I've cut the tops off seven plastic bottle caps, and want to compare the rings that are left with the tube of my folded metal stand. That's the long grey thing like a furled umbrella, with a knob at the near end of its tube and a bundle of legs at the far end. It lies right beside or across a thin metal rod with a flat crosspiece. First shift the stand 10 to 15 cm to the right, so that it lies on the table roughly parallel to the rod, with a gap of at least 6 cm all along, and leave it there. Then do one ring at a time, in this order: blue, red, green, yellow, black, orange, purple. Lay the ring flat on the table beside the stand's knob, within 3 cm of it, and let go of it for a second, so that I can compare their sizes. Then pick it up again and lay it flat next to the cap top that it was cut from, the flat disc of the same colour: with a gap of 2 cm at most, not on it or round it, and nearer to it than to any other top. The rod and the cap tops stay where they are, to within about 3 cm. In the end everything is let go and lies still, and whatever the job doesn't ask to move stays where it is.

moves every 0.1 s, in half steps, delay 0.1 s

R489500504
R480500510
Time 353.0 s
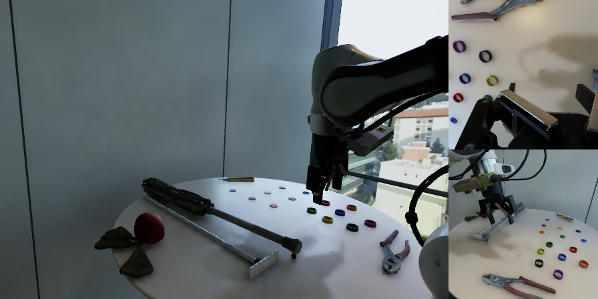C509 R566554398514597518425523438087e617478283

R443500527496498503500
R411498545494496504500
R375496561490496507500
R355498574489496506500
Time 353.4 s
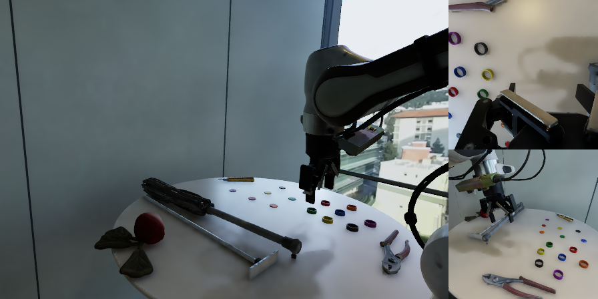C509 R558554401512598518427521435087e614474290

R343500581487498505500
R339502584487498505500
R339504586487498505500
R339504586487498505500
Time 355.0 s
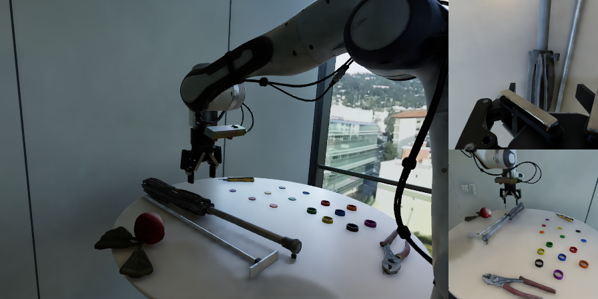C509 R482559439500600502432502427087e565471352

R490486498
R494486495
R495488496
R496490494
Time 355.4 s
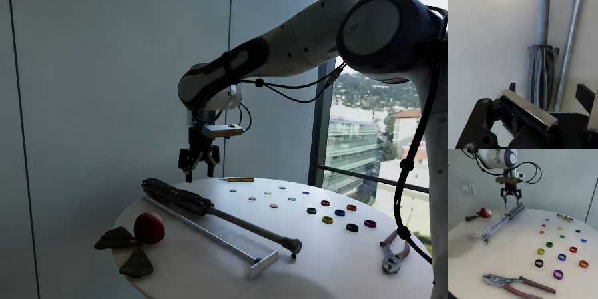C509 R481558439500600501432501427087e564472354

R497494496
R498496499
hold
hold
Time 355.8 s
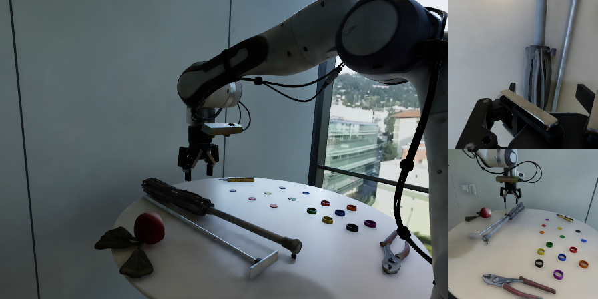C509 R480557439500600499433500426087e564472354

hold
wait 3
R500508500
R501518498
R500544500
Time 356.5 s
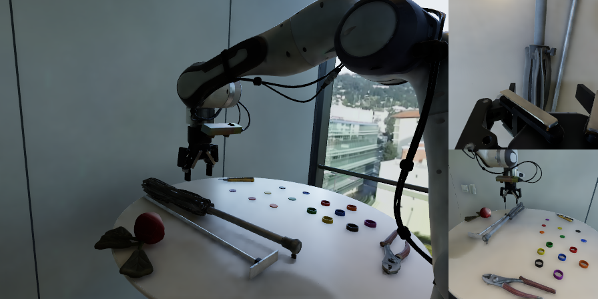C509 R480558439500600499433499426087e563473354

R500568500
R498590499
R497600501
R499596502505500503500
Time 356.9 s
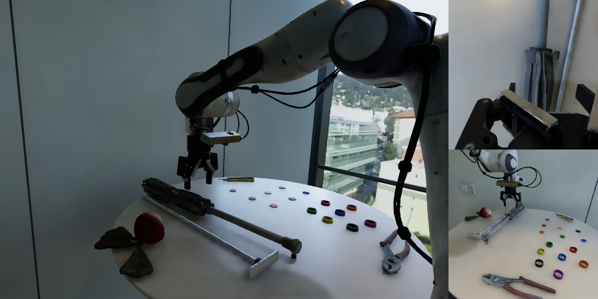C509 R480568439501600497433499426087e561474356

R501588503505500503500
R501572503505500503500
R503558504507500503500
R503538504507500503500
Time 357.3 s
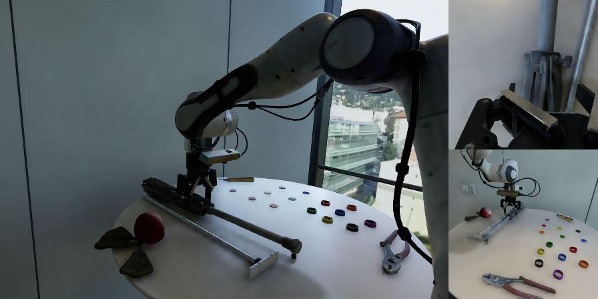C509 R480580438501600497433499426087e559476359

R503524504507500503500
R503512504505500503500
R503506504505500503500
R503504504505500503500
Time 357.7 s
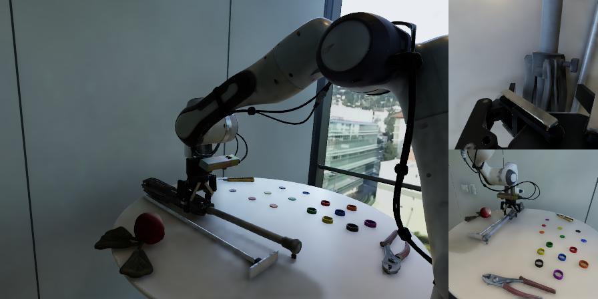C509 R480583438501600497433499426087e559477359

R503504504505500503500
R503506504505500503460
R504504502506500501460
R504502500504500500460
R507498499504500500460
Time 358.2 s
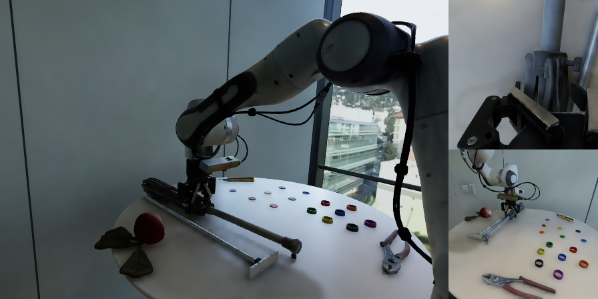C509 R480584439499600499433499426064e559477359

R507494499503500499460
R505494498503500499460
R505494498501500498460
R503494499501500498460
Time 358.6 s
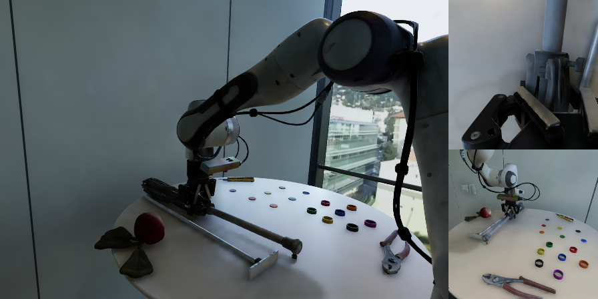C509 R480584439499600500433499425061e559476359

R502488501
R500482500
R498466499
R498450499
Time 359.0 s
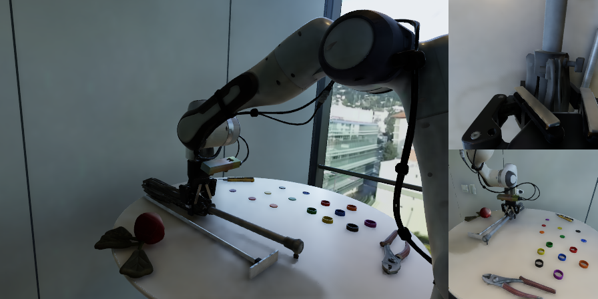C509 R481584439500600500434500425061e560476358

R498436499
R498426499
R496432500
R493444501
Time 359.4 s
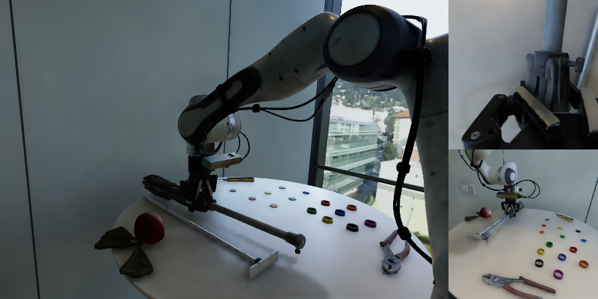C509 R481579438500600500434500425061e561475357

R492458503
R489468504
R489472504
R489474506
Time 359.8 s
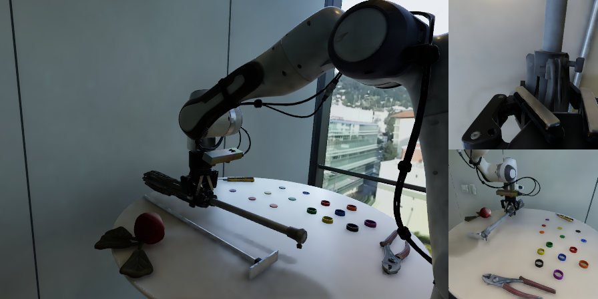C509 R482576438500600500434500425061e562474356

R489476506
R489484504
R492494503
R494502499
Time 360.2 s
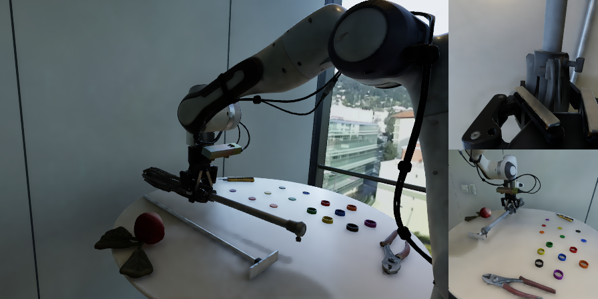C509 R481573439500600500434500425061e562474356

R496506500
R496508500
R496506500
R497504501
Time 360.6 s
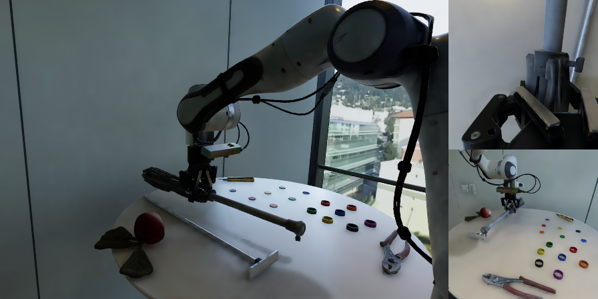C509 R481573439501600500434500425061e562474356

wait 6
R504500502
R510500507
R528500524500502500490
R547500542
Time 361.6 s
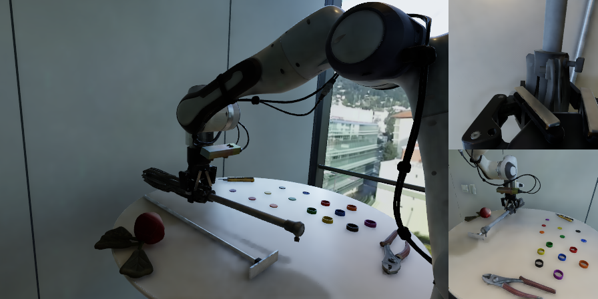C509 R481574439500600500433500426061e562474357

R571500562500504500490
R584498575
R589498579499500502490
R585498577
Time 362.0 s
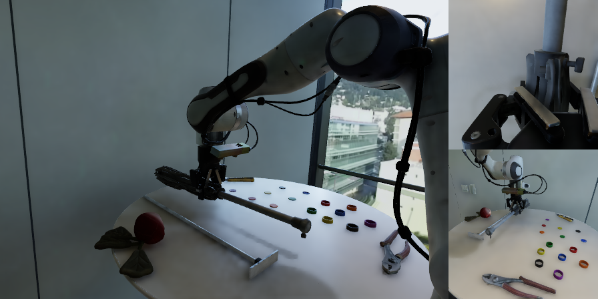C509 R492573449501600500430501429061e564474359

R572502564499498502490
R557504553
R536516537
R522526524
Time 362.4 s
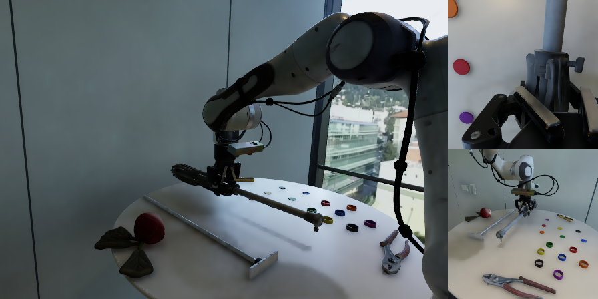C509 R502574458500600500428501431061e566475361

R509538513
R502546510499494502490
R499544511501494503490
R499542511503494504490
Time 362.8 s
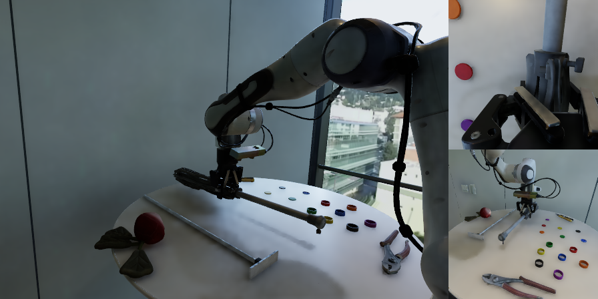C509 R503579459501600499428500431061e565476363

R502530510503494504490
R504522506503494504490
R505512504503494504490
R506508505503494504490
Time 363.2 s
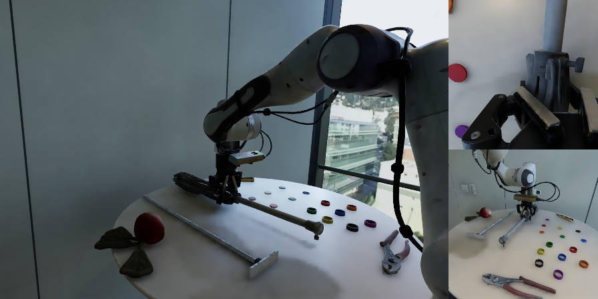C509 R503582459501600498428500431061e564478365

R506506505503494504490
R506506505503494504490
R506506505503494504527
R506506505503494504527
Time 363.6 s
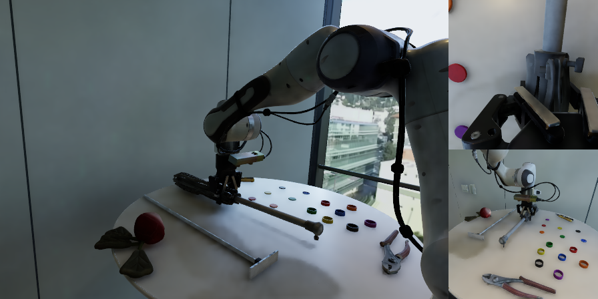C509 R503582459501600499428500430061e564478365

R507506503503496504527
R509508495500496500519
R510516489498498499510
R508518488
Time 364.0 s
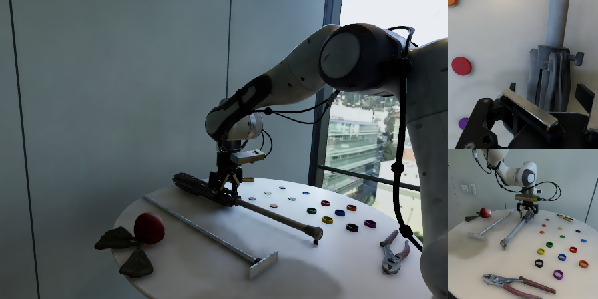C509 R503581461499600501430500429087e565477364

R504514491
R503506495
hold
hold
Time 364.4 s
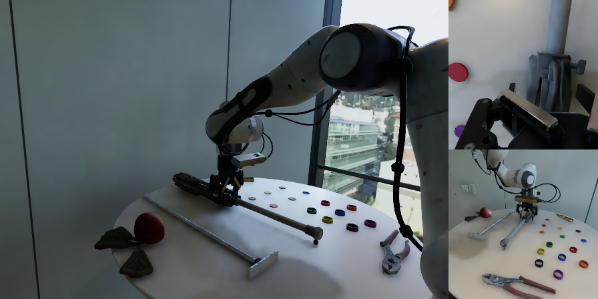C509 R504583460500600500430500429087e565477364

hold
hold
hold
hold
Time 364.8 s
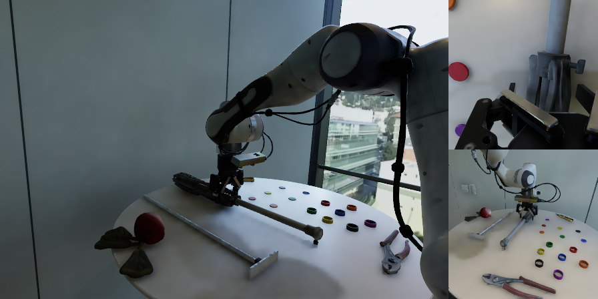C509 R504583460500600500430500429087e565477364

hold
R498488499
R498474499
R500438500
R501410498
R511392494499506497500
R523388493497510496500
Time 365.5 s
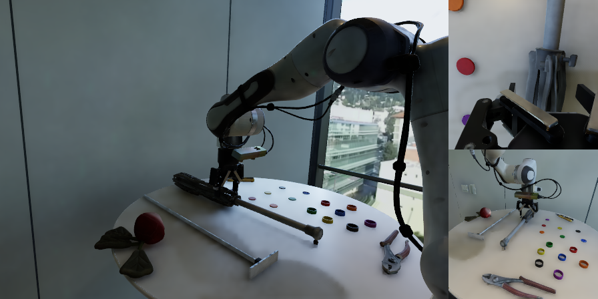C509 R504573460499600502430500429087e567475361

R562414489497528496500
R596440487496546498500
R631470484495564497500
R655490475495574497500
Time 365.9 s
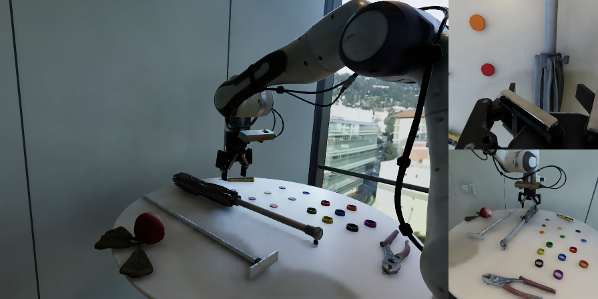C509 R514561461499600502419500441087e572470356

R666498467495580497474
R665500462496582498474
R662498465498582499478
R658498468500582500488
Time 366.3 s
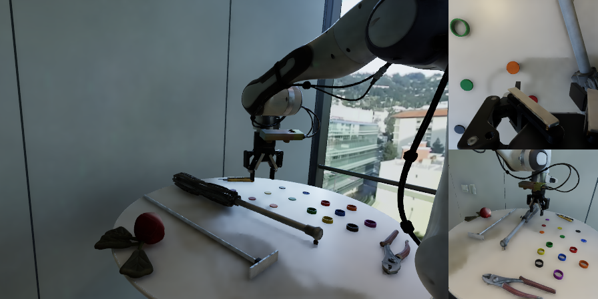C509 R541561458500600499403500477063e581466349

R658498472503582499500
R658500474503582499500
R659500477504582497500
R660500478503582495500
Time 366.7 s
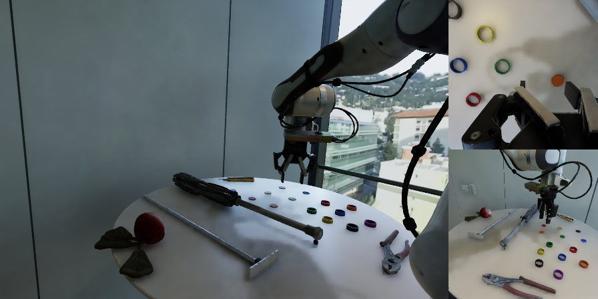C509 R565561454498600499402498518061e588464341

R659518481503580495500
R660536484503580493500
R644556485502572492500
R628570487502564492500
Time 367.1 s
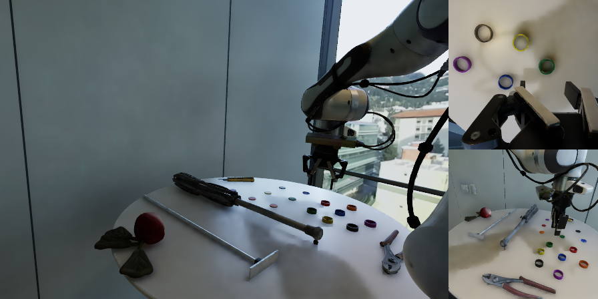C509 R589566451497600500416497554061e593463337

R589566493500546491500
R560560499500532491500
R532544506500520491500
R518532513500512491500
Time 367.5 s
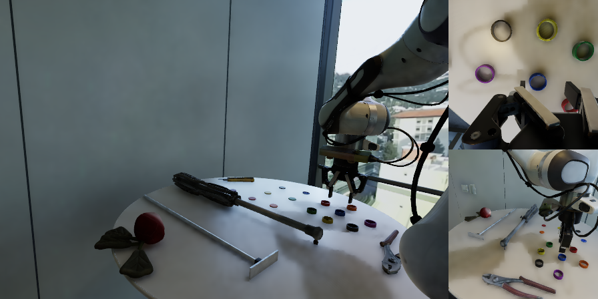C509 R600575449497600500427497569061e594463337

R511518514499508493500
R511508514499506493500
R511504514501504494500
R511502514501504494500
